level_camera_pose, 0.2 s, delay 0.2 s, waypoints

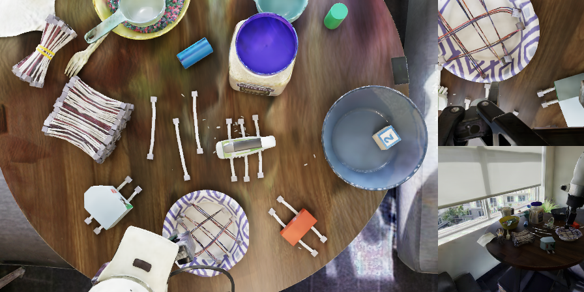R -121 730 -117, 1 98 20, -92 9 -37, 76. Camera 852, -3 100 5, 100 3 0
R470683221501598520408509463076

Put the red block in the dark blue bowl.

R481685221500599515412507454076
